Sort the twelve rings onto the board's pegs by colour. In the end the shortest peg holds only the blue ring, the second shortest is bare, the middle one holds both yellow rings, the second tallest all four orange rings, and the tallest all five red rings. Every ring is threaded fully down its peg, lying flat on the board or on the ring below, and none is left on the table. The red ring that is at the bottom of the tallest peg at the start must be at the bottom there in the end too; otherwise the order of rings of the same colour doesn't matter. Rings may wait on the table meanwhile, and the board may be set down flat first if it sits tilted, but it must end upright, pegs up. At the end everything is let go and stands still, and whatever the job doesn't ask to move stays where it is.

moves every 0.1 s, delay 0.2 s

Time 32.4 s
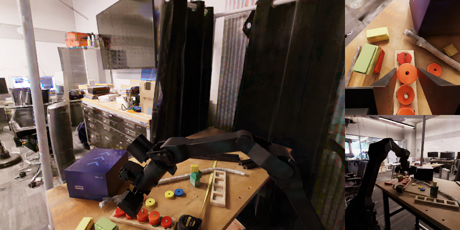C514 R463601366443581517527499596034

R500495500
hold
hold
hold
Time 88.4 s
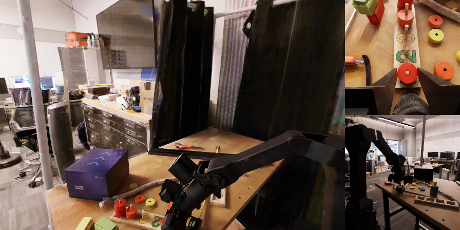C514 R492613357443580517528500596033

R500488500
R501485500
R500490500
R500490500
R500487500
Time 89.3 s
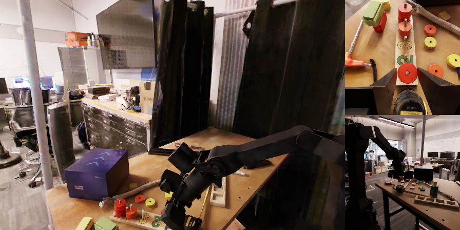C514 R492604357443580517528500596034

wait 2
R498498501
R493497502
R484494505
R476491508
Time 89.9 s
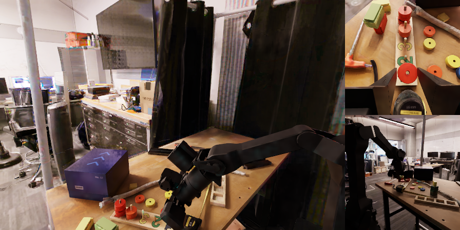C514 R492603357443580517528500596034

R471489510
R467488511
R464490512
R463492512
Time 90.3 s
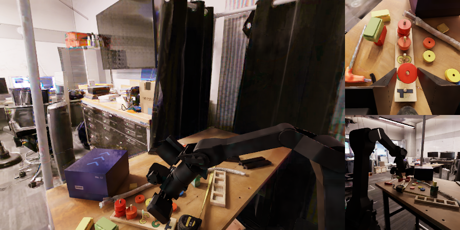C514 R482600361443580517528499596034

R463494511
R465497510
R468499509
R472500508
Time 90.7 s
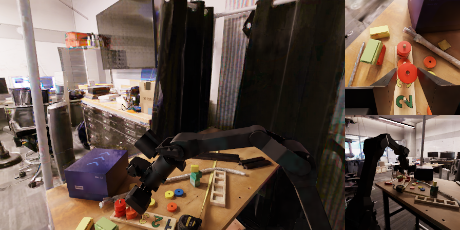C514 R467598365443580517528499596034

R476502507
R481503505
R486502504
R492501502
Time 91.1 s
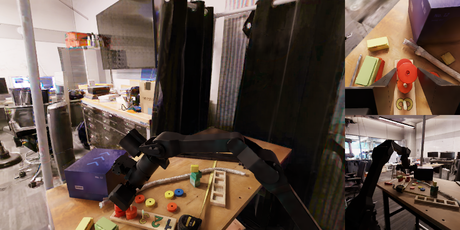C514 R456598368443580517528499596034

R497501501
R500501501
hold
hold
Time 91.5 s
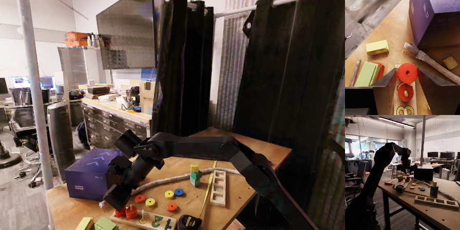C514 R453599369443581517528499596034

hold
R499501499
R499502499
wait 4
R500499500
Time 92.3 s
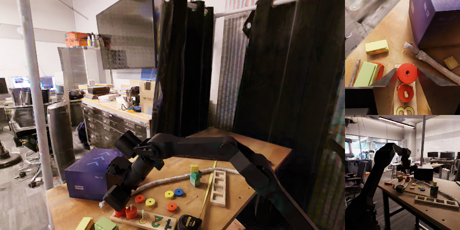C514 R453600369443581517528499596034

R499499499499499500500
R499501499
R500502500
R500504500
R500504500
R500504499
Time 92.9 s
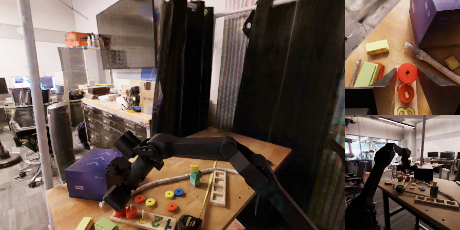C514 R453600369443581516528500596034

R500503499
hold
hold
hold
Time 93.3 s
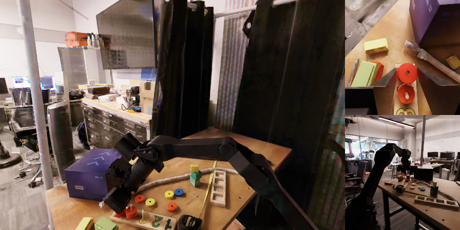C514 R453602369443581516528500596034

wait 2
R500501500
R500502501
R500501500500500500519
R500501500500500499519
R500493499500500500510
R500488500
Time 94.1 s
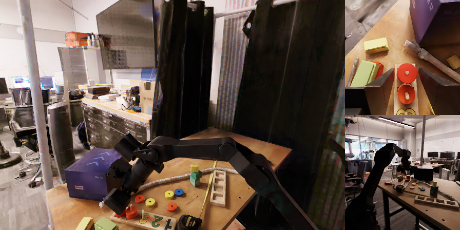C514 R453602369443581516528500596049

R500488500
R501487500
R501487500
R500487500
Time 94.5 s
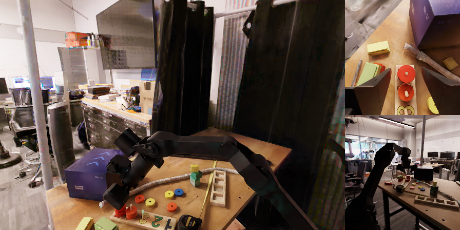C514 R453598369443581516528500596053

R500493500
hold
hold
hold
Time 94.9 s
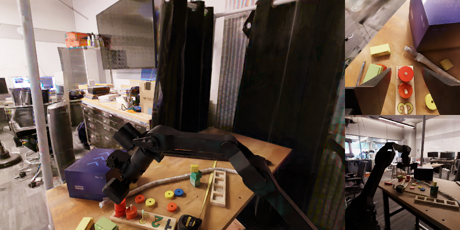C514 R453594369443581516528500596053

hold
R503503506500503500500
R511507520500510500500
R521513536500517500500
R529516544500521500500
R529516539500520500500
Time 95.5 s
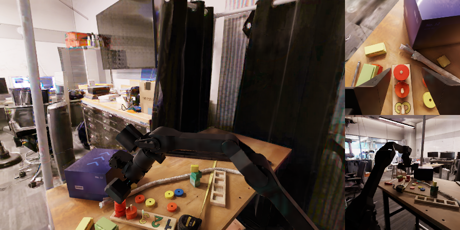C514 R456596373445581521536500593053

R521510526501514501500
R509505511500506500500
R502500502
hold
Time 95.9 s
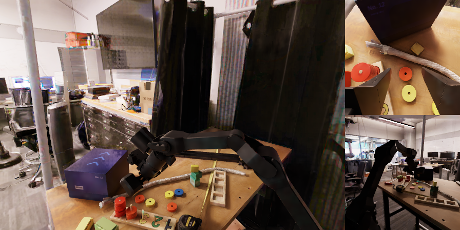C514 R466601387451580534557499582053

hold
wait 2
R500506500
R500512501
R499516501
